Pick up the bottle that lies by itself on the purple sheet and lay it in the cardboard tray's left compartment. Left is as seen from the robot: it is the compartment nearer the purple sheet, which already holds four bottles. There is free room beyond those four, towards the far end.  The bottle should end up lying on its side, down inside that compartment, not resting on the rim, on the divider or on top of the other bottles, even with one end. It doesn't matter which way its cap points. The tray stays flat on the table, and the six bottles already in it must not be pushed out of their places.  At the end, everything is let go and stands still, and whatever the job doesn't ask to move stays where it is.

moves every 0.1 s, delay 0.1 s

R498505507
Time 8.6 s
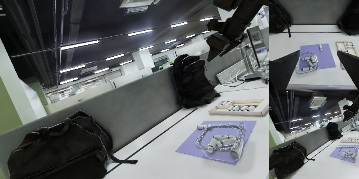C503 R583510388458562566585501553087

R496510513499501499500
R492522526497501498500
R489533535496500497500
R489544541495499496500
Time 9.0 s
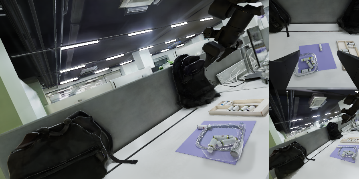C503 R581517395460565564585501552087

R488550541494498495500
R489555540492497495500
R488555538492497496500
R489556536492496496500
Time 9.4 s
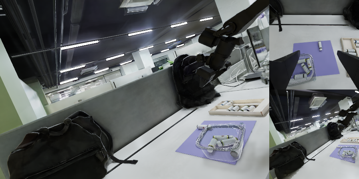C503 R577538411462574556584501555087

R489556536492496496500
R488556536492495497500
R488557535492496497500
R488555534494496498500
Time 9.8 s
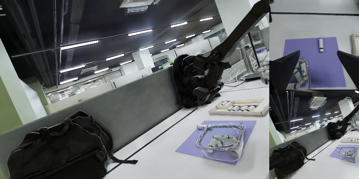C503 R572562425463582544581504559087

R489553534495497498500
R489543529497498499500
R490533526
R492521518
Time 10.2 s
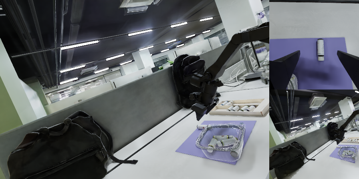C503 R568582437464585537579507561087

R494513513
R497505507
R500502502
hold
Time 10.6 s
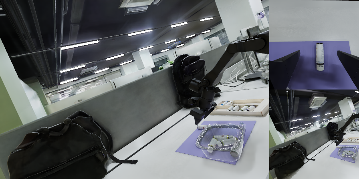C503 R566587441463585537579507562087

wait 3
R500503502500500501478
R500507505500500502478
R499514506500500504469
R498519506500499505488
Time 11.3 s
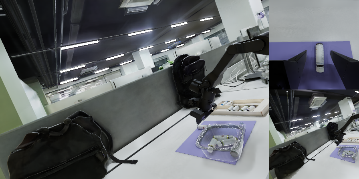C503 R566589442462584537578508562055

R498517505500499503488
R499515503500500501509
R498508502500500501492
R499505501
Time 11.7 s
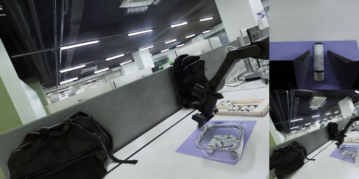C503 R566596443458583537578511562040

R499503500500500500461
R500502500500500500465
R500501499500500500480
R500502499500500499483
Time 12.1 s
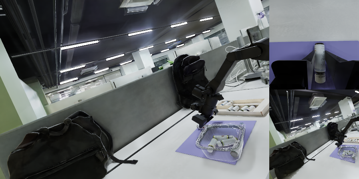C503 R565597444458583537577511562019

R500502499500500499483
R500501499500500500483
hold
R500502499
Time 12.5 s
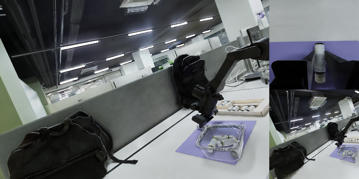C503 R565597444458583538577511562019

hold
hold
R501494500
R504488500
R512479503500503499490
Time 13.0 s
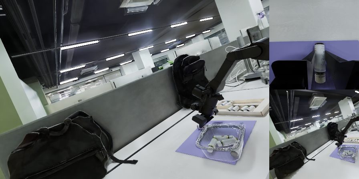C503 R566596443458583537578511562019

R519469508501506500490
R531468519503512499490
R540471528504516499490
R546480534505520498490
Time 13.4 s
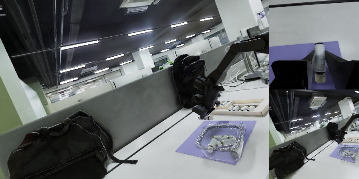C503 R575586448464583543584509553019

R547485536506522498490
R546492537507522498490
R546497537507522499490
R544500536507520499490
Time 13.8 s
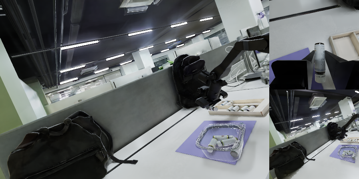C503 R594582462482580557596503527019

R541502534506518500490
R534504528504514500490
R528505523503510500490
R519503516502506499490
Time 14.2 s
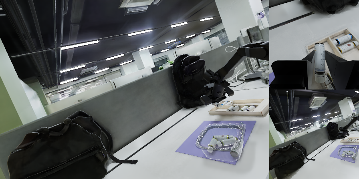C503 R608584473496576565600501506019

R512500511
R506499505
R501498502
hold
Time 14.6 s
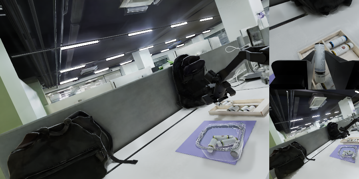C503 R613585477500575566600500500019

R499498501
R500497501
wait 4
R499505502
R499510503
R499516503
R499520502
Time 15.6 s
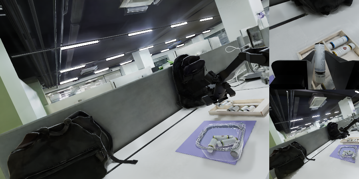C503 R613587478500575566600500500019

R500517501
R500515499
R500510500
R500507500
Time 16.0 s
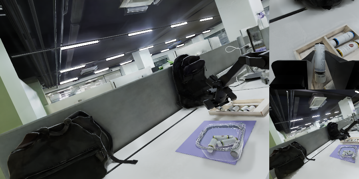C503 R613593478500575566600500500019

R500503500
hold
hold
hold
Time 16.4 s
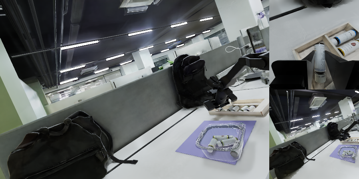C503 R613595478500575566600500500019

hold
R500500500500499501520
R501499500500499500520
R500499500500500500518
R500500500
R501496499
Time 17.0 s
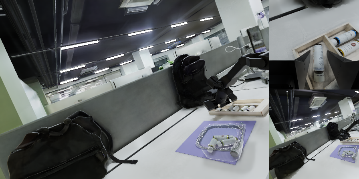C503 R613594478499575566600500501036

R500493498
R501486495
R501477493
R501468487500499500540
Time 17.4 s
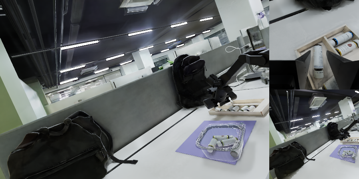C503 R613590477499575566600500501036

R502463483500499500540
R503465479500499501536
R502469477500499501514
R502479482
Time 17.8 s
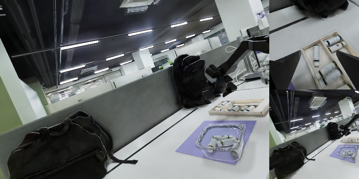C503 R614576471498575567600501502085

R501487488
R500495494
R500499498
hold
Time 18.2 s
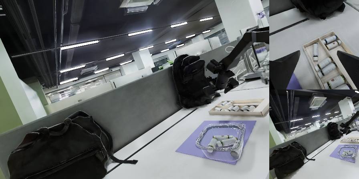C503 R615571467498574567600501502086

hold
hold
hold
hold
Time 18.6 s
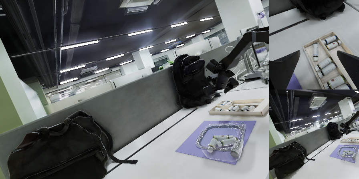C503 R615571467498574567600501502086

hold
hold
hold
hold
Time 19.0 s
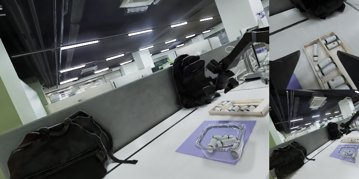C503 R614571467498575567600501502086

hold
hold
hold
hold
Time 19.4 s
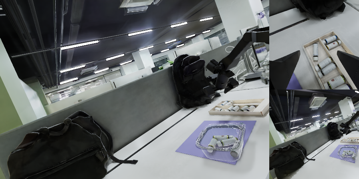C503 R614571467498575567600501502086

done
